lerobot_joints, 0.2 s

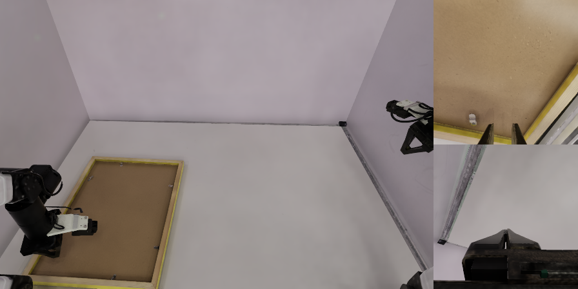R joints -20 95 100 -83 -15 -48, 327 -470 257, 28 17 -95, -50 87 1, 0. L joints 0 70 34 -56 0 71, 153 400 53, -4 1 -100, -95 -32 4, 18. Camera -168 3 688, 76 0 -65, 1 -100 1
{"right_j1.pos": -20.5, "right_j2.pos": 94.8, "right_j3.pos": 100.0, "right_j4.pos": -83.0, "right_j5.pos": -15.3, "right_j6.pos": -48.1, "right_grip.pos": 0, "left_j1.pos": -0.1, "left_j2.pos": 69.7, "left_j3.pos": 33.7, "left_j4.pos": -56.1, "left_j5.pos": -0.2, "left_j6.pos": 71.3, "left_grip.pos": 20}

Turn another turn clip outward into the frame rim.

{"right_j1.pos": -20.5, "right_j2.pos": 94.8, "right_j3.pos": 100.0, "right_j4.pos": -83.0, "right_j5.pos": -15.3, "right_j6.pos": -48.1, "right_grip.pos": 0, "left_j1.pos": 5.6, "left_j2.pos": 72.2, "left_j3.pos": 36.5, "left_j4.pos": -55.0, "left_j5.pos": -0.3, "left_j6.pos": 77.0, "left_grip.pos": 20}
